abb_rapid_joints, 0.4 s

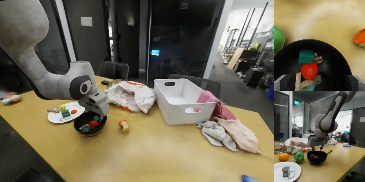R joints 6 11 2 -147 -5 161 67, 455 69 101, 6 -2 -100, -16 -99 1, 76. Camera 102 -313 477, 83 33 -45, 37 -93 0
MoveAbsJ [6.2,10.9,2.1,-147.3,-5.3,161.4,67.3], vmax, fine, tool0;
g_MoveTo 76.3;

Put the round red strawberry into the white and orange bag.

MoveAbsJ [5.9,9.1,4.6,-145.9,-3.1,155.6,62.9], vmax, fine, tool0;
g_MoveTo 78.0;
